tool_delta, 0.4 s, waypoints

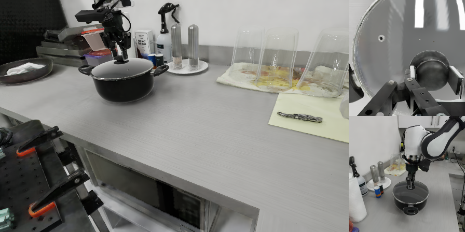R -224 207 767, 1 100 0, -88 1 48, 47. Camera 356, -3 54 84, 100 6 0

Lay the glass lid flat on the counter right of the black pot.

R500499472499500500460
